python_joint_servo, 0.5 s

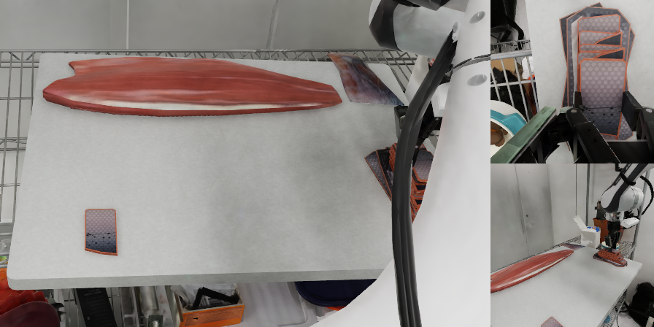R joints -17 47 -9 -90 6 135 -26, 630 -286 102, -3 -2 -100, 4 100 -2, 43. Camera -126 180 744, 74 -18 -64, -13 -98 13
arm.servo_j([-0.288, 0.818, -0.156, -1.572, 0.112, 2.363, -0.454])
arm.gripper.move(0.043)

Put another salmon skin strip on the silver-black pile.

arm.servo_j([-0.305, 0.823, -0.140, -1.574, 0.139, 2.390, -0.481])
arm.gripper.move(0.003)
